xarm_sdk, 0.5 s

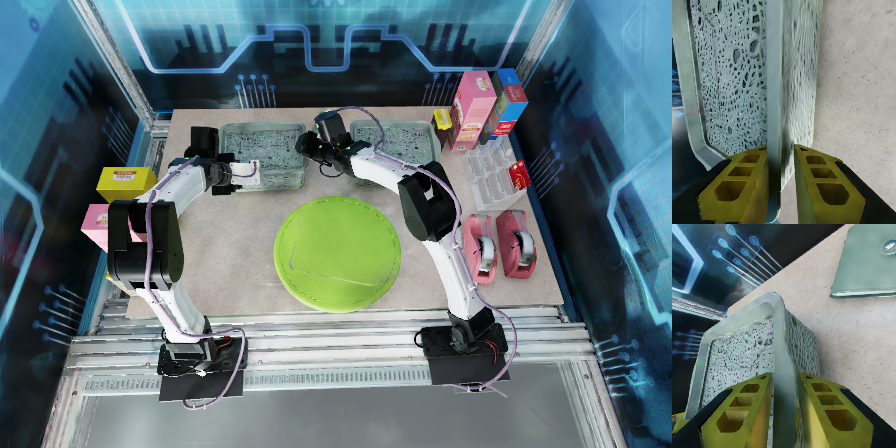R 541 57 94, 63 52 -58, 2 -76 -65, 21. L 448 238 97, 54 -23 -81, -84 -2 -55, 19. Camera -173 33 931, 48 -5 -87, -7 -100 2
right.set_servo_cartesian([541.2, 56.6, 93.6, -131.6, -29.2, -27.0])
right.set_gripper_position(192)
left.set_servo_cartesian([448.4, 238.1, 96.8, -145.9, -11.3, -96.5])
left.set_gripper_position(171)

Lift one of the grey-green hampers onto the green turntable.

right.set_servo_cartesian([524.0, 44.5, 209.9, -128.0, -31.3, -28.5])
right.set_gripper_position(0)
left.set_servo_cartesian([436.6, 223.4, 217.3, -140.6, -12.6, -97.8])
left.set_gripper_position(0)
